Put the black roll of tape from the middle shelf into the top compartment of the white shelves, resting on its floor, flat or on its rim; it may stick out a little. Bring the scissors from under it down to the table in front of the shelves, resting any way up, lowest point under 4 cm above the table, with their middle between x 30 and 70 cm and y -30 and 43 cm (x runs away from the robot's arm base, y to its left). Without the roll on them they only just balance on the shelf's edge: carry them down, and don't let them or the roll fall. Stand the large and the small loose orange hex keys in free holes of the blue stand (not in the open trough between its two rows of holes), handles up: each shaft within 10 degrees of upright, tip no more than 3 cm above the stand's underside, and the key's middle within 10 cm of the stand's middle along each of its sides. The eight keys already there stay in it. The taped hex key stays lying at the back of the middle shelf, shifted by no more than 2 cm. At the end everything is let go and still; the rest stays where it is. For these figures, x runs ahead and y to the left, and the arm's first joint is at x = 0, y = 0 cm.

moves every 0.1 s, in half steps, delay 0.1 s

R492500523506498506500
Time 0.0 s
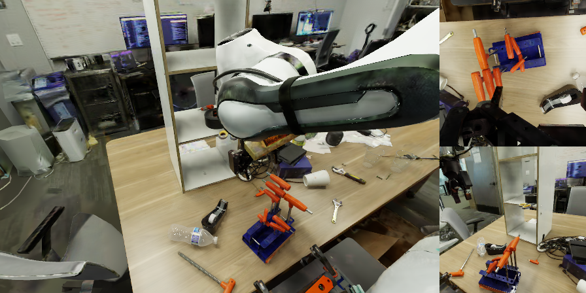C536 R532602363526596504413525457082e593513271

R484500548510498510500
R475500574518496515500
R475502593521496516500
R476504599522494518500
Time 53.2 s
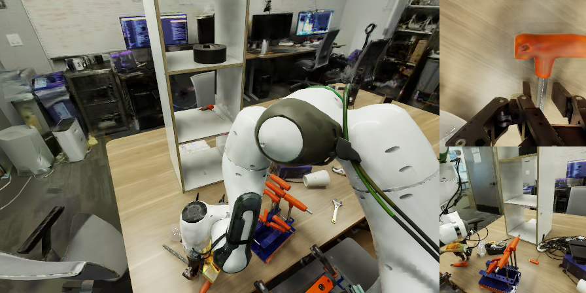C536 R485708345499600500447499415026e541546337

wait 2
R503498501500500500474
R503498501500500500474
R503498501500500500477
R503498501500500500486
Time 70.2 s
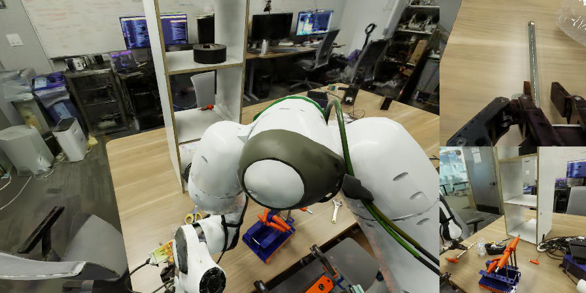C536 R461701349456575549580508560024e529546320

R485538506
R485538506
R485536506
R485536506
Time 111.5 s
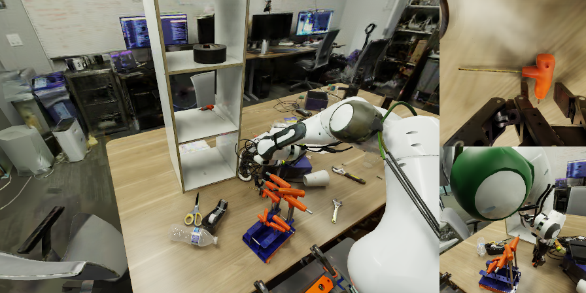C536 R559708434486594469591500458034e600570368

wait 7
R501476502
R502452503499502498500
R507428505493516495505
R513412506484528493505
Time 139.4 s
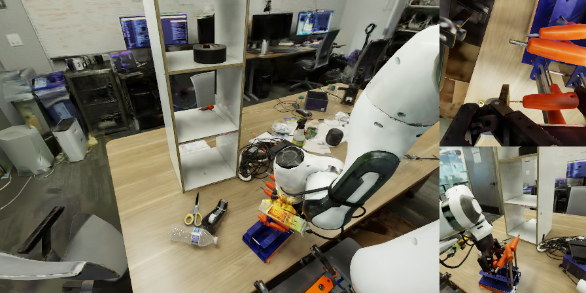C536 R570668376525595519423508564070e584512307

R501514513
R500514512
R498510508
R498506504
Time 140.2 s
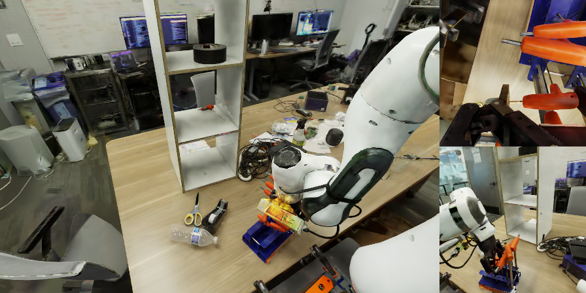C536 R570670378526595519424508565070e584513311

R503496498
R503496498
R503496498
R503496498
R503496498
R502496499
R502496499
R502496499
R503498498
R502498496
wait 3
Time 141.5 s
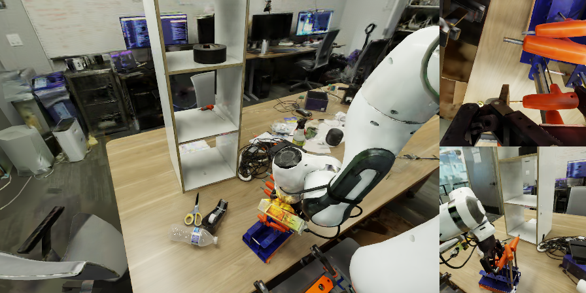C536 R571669378526595519424508565070e584513310

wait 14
R498504501
R498506501
R498510501
R500512500
R500516500
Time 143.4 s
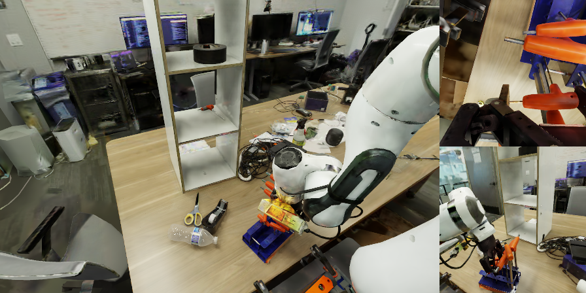C536 R571669378526595520424508565070e584513310

R499518498
R499520498
R497520499
R497522499
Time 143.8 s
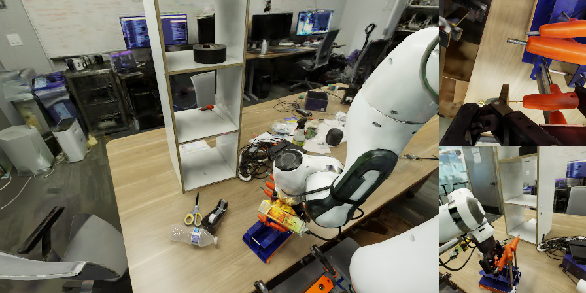C536 R571670378527594520424508565070e585513311

R497522502
R497524502
R497530502
R500500500500500500490
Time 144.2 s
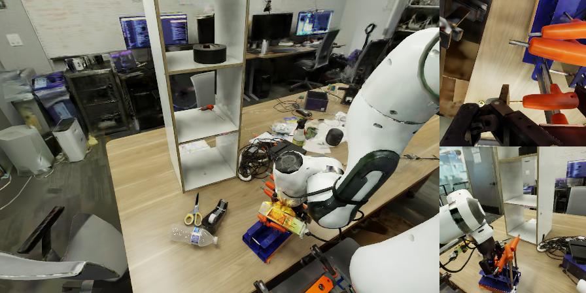C536 R572670377527594521424507565070e585513312

hold
hold
hold
R495494503497500502490
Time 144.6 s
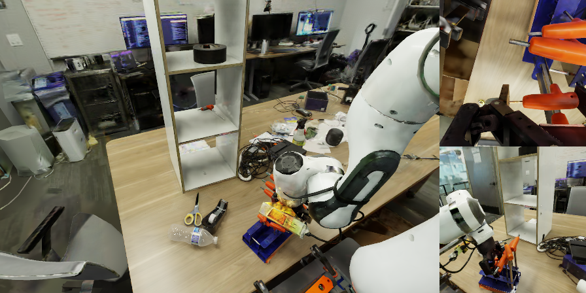C536 R572670377527594521424507565070e585513312

R490486506493500504490
R490490506495498503490
R490496506
R491498505
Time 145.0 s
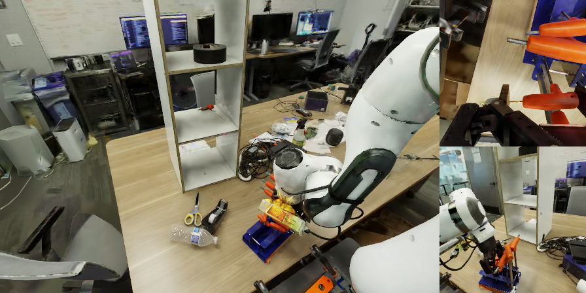C536 R572670378526595518426508566070e585513311

R490500503
R490500503
R490500503
R490500503
R492500502
R493500504
R495500503
R496500505
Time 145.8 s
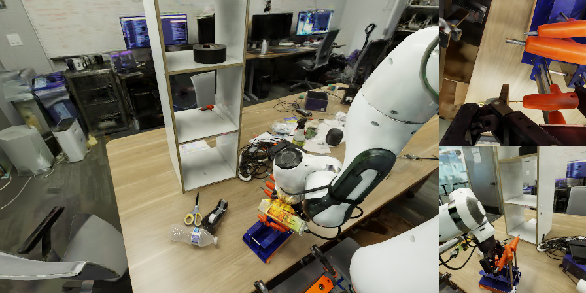C536 R571670378526595519425508565070e584513311

R498500504
hold
hold
hold
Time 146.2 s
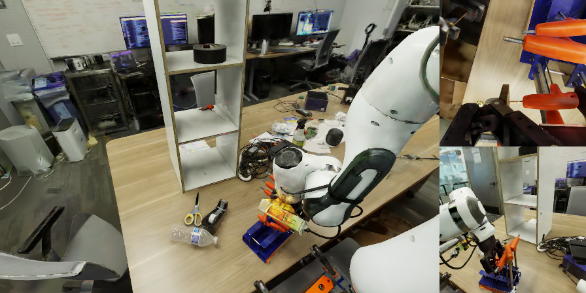C536 R571669378526595519424508565070e585513311

hold
R499506498
R499508498
R499512498
R499514498
R500516500
R500516500
R501516502
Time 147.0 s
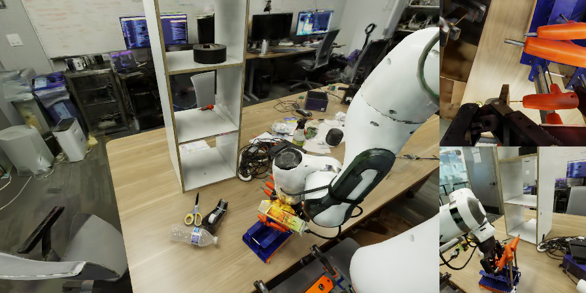C536 R571670378526595519423508563070e585513312

R503518501
R503520498
R503522498
R504524500
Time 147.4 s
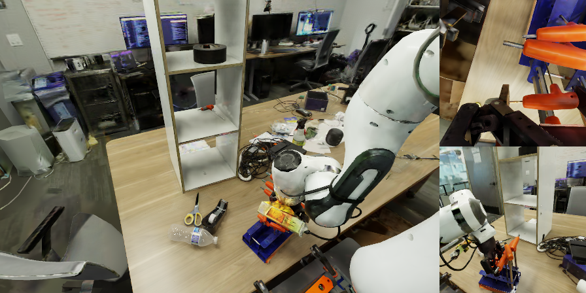C536 R570672378526595519423508563070e585514314

R504526500
R506526499499506503490
R506526499499506503490
R504526500
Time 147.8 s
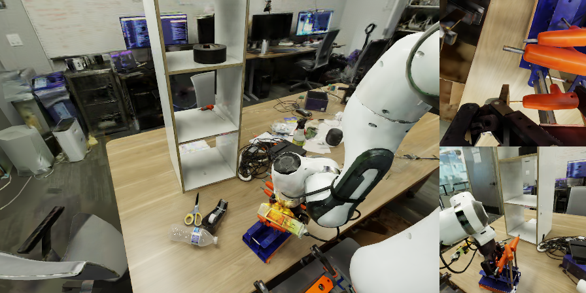C536 R570674378526595519423508563070e585515316

R504526500
R503526501
R503526501
R503526501
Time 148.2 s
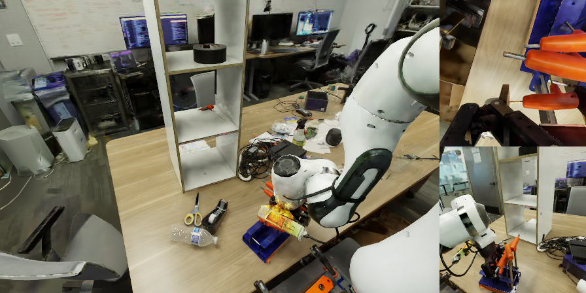C536 R571676377525595519423508563070e586516320

R504526500
R504526500
R504526500
R504524502
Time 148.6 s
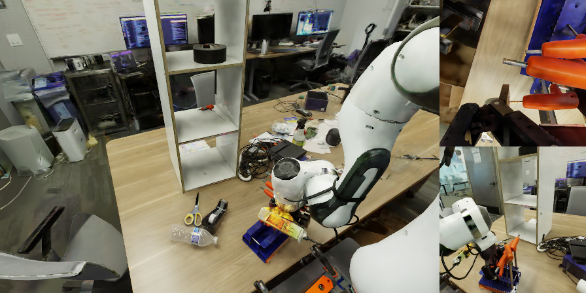C536 R571679377525595519423508563070e586517323

R504522502
R504520502
R503520501
R504520500
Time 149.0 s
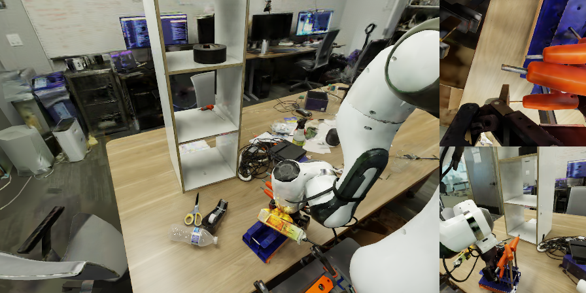C536 R571681377525595518423508563070e587519326

R504520500
R504524500
R505526501
R504522502
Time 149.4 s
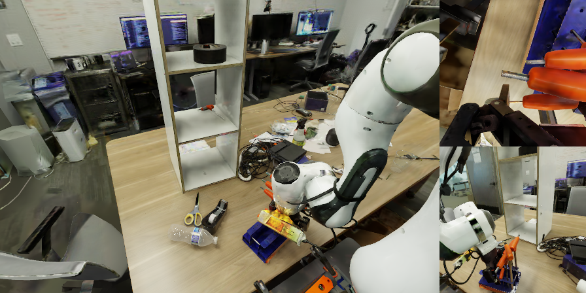C536 R571682377525595519423508563070e587520328

R503520501
R503516501
R504512500
R504508500
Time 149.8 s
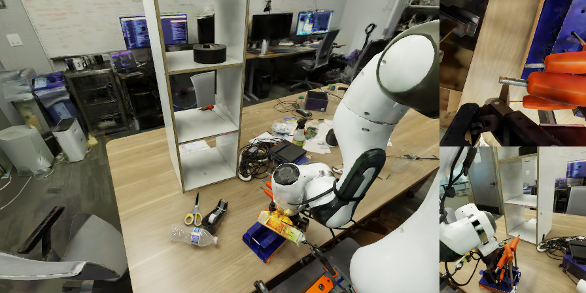C536 R571684377524595518423508564070e587521330

R504506500
R503504501
hold
hold
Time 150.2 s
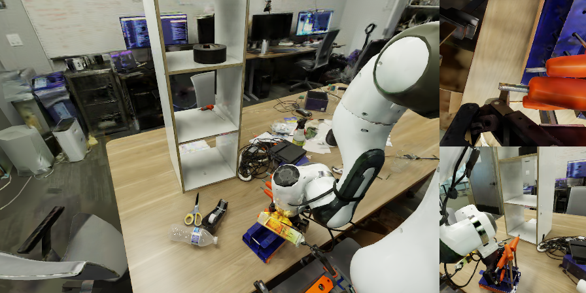C536 R571685377525595518424507565070e587521331

hold
hold
hold
R503498501499500498514
R503498501499500498509
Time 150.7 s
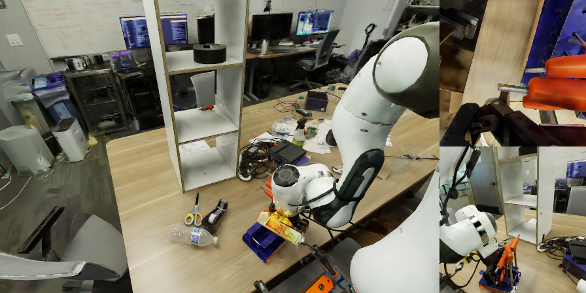C536 R571685377525595518424507565070e587521331

R502498499499500498509
hold
hold
hold
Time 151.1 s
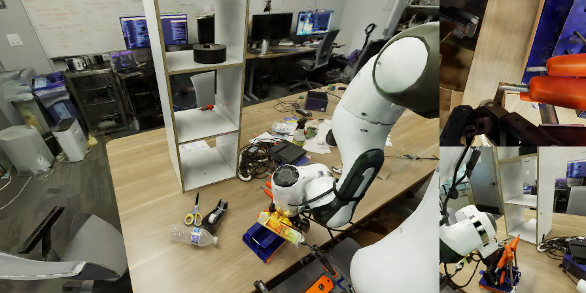C536 R572685377525595518424508565078e587521331

hold
hold
hold
hold
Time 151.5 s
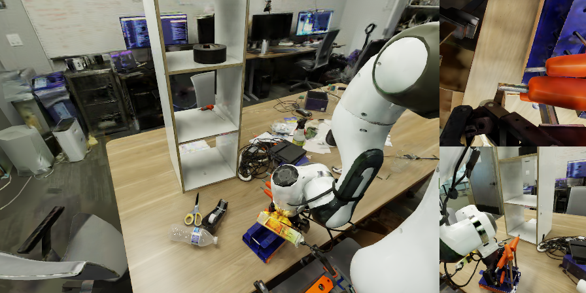C536 R572685377525595518425508565078e587521331

hold
R495482496
R492466493
R488450491
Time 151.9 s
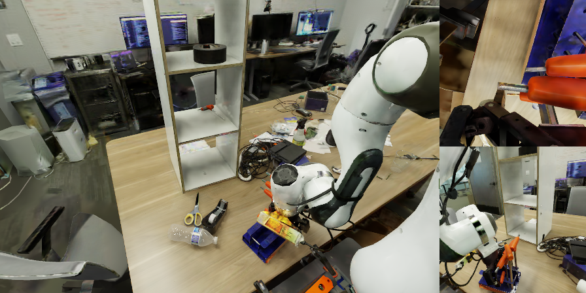C536 R571685377526595517425509565078e586521330

R489436488
R491422484
R493412483
R498394485506498499500
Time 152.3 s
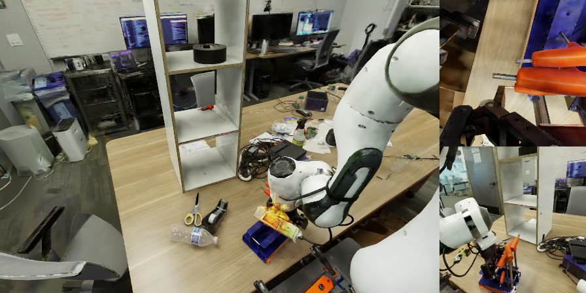C536 R568678377525596515425509565078e585517322

R502382487506498499500
R507370489508496498500
R510364490510496497500
R510368490510496497500
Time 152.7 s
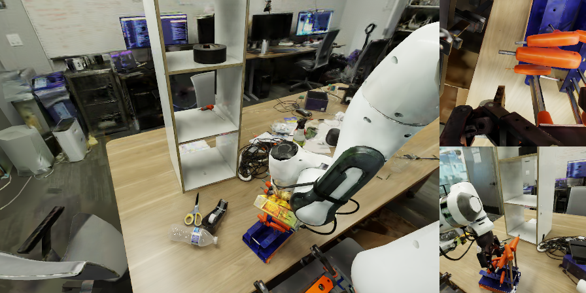C536 R566664376524596514425509565078e583512303

R512376489508498498500
R513400490506498499500
R512422493506498499500
R512454493
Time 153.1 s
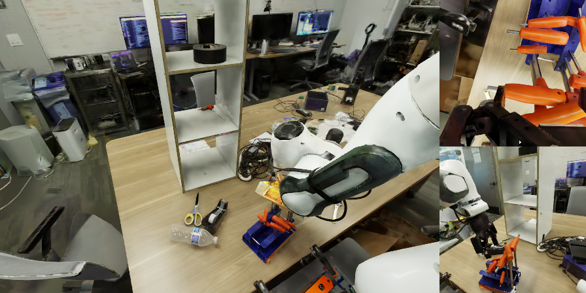C536 R566648375525595517424509565078e585511281

R510476494
R511490496
R510494497
R507494501
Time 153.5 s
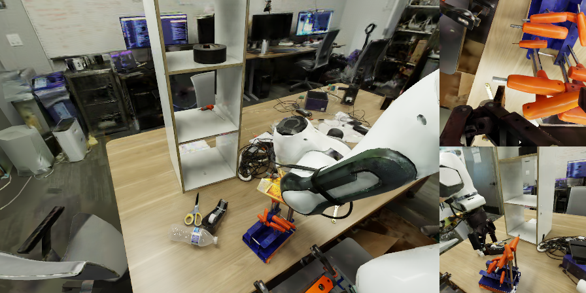C536 R567644375526595518424508564078e587512275

R505494501
R503494501
R502496499
hold
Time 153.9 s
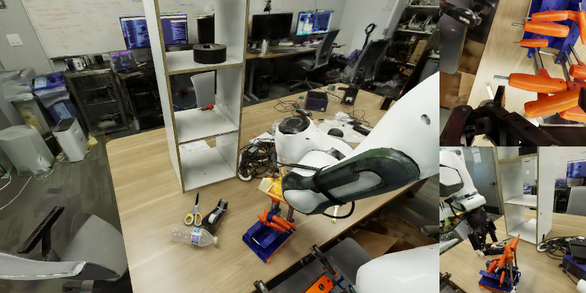C536 R568643375525595518424508565078e587512274

hold
hold
hold
hold
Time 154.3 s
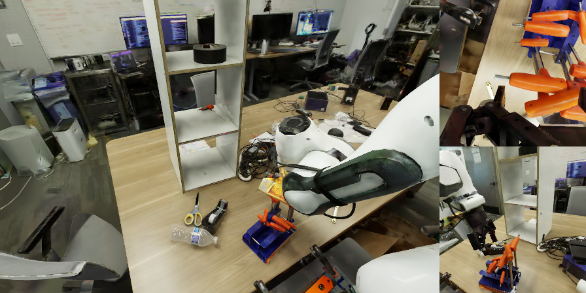C536 R568643374525595519424508564078e587512274

hold
hold
hold
hold
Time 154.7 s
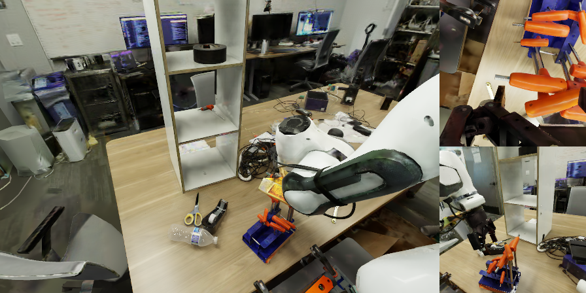C536 R568643374525595519424508564078e587512274

hold
hold
hold
hold
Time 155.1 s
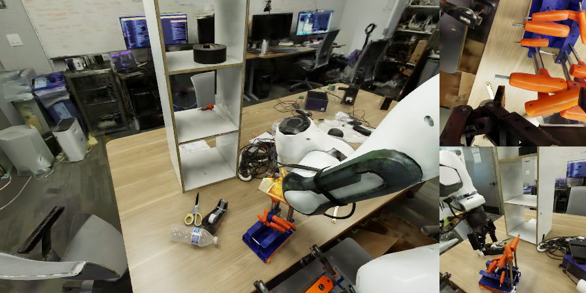C536 R568643374525595519424508564078e587512274

hold
hold
hold
hold
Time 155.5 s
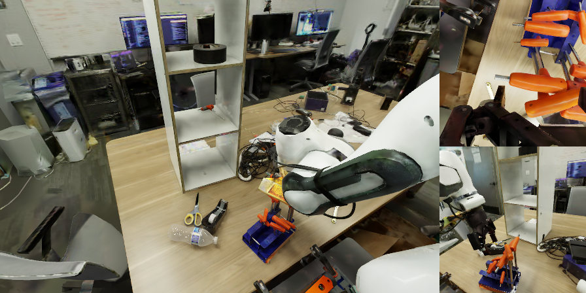C536 R568643374525595519424508564078e587512274

done
